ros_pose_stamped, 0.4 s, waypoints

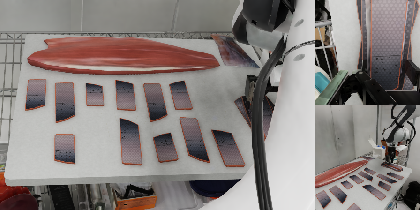R 655 -286 59, 0 0 -100, 3 100 0, 61. Camera -126 180 744, 74 -18 -64, -13 -98 13
pose: {position: {x: 0.6549, y: -0.2862, z: 0.0586}, orientation: {x: -0.015, y: -1.000, z: -0.002, w: 0.001}}
gripper: {position: 0.0610}

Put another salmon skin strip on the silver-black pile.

pose: {position: {x: 0.6417, y: -0.2607, z: 0.0847}, orientation: {x: -0.015, y: -1.000, z: 0.001, w: -0.002}}
gripper: {position: 0.0620}
